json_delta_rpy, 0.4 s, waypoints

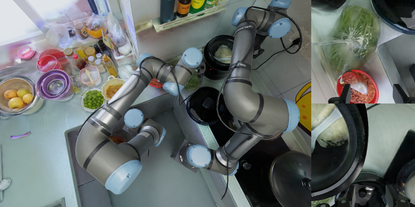R 641 -191 295, -18 -10 -98, -22 -96 14, 47. L 345 87 291, 27 10 -96, -86 -43 -29, 62. Camera -116 -6 1060, 29 17 -94, 50 -87 0

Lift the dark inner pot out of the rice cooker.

{"right": {"position": {"x": 59.8, "y": -0.1, "z": -37.2}, "rotation": {"roll": -1.1, "pitch": 1.5, "yaw": 0.0}, "grip": 0.53}, "left": {"position": {"x": 42.8, "y": -65.4, "z": -29.6}, "rotation": {"roll": -0.3, "pitch": -11.9, "yaw": -30.4}, "grip": 0.59}}
